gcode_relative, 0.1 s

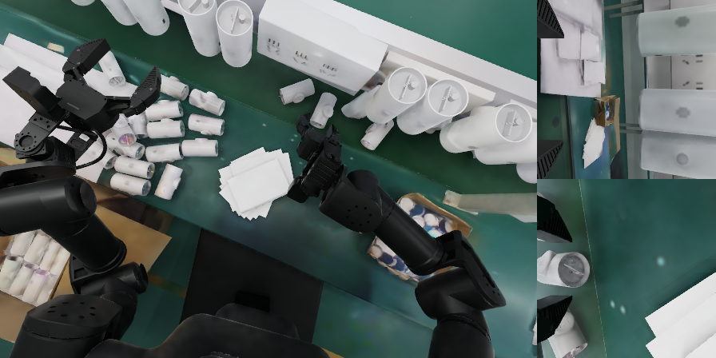R 499 -58 33, 65 -4 -76, 21 97 13, 63. L 485 342 264, 94 -25 -25, -26 -97 -2, 108. Camera 264 29 764, 7 2 -100, 23 -97 0

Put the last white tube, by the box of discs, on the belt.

T1 G91 G1 X-10.6 Y-4.5 Z13.4 A0.0 B0.0 C0.0 S64.5
